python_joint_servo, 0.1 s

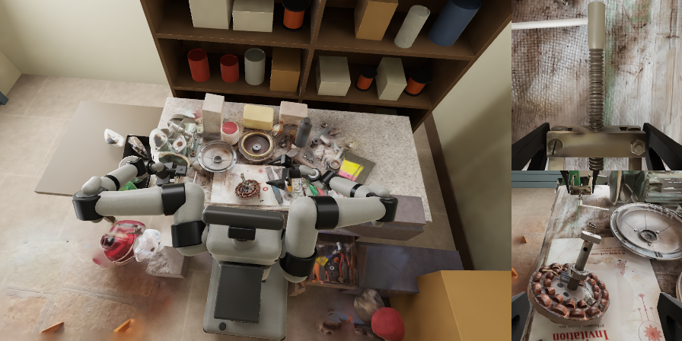R joints -52 62 -84 -98 46 -30 -43, 354 -65 148, 2 95 -31, 100 -2 0, 89. L joints -18 98 -40 -113 13 -7 -51, 321 351 54, -1 -35 -94, -100 -2 1, 64. Camera -199 -32 1178, 48 2 -88, 7 -100 2
right.servo_j([-0.911, 1.077, -1.465, -1.709, 0.804, -0.523, -0.751])
right.gripper.move(0.089)
left.servo_j([-0.308, 1.713, -0.706, -1.967, 0.219, -0.120, -0.891])
left.gripper.move(0.064)

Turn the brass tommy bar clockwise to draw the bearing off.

right.gripper.move(0.090)
left.servo_j([-0.301, 1.704, -0.706, -1.960, 0.214, -0.121, -0.885])
left.gripper.move(0.023)
